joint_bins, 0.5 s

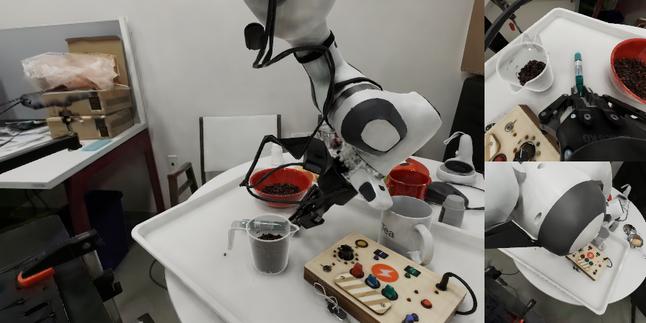R joints -8 68 -5 -75 32 107 25, 573 -6 24, -38 53 -75, 82 58 -1, 19. Camera 166 -343 403, 59 71 -39, 75 -66 -7

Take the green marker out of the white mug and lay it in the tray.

128 128 128 128 128 128 128 1
